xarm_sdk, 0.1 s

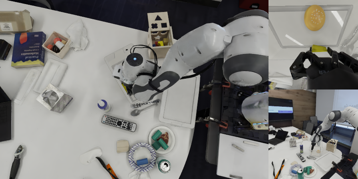R 674 -23 32, 14 11 -99, -65 76 -1, 69. Camera 569 233 992, 5 -26 -96, -98 -20 0
arm.set_servo_cartesian([674.2, -23.4, 31.7, -179.5, 9.9, -139.4])
arm.set_gripper_position(670)

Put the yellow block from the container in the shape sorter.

arm.set_servo_cartesian([674.3, -24.3, 28.2, -179.7, 10.0, -139.6])
arm.set_gripper_position(521)
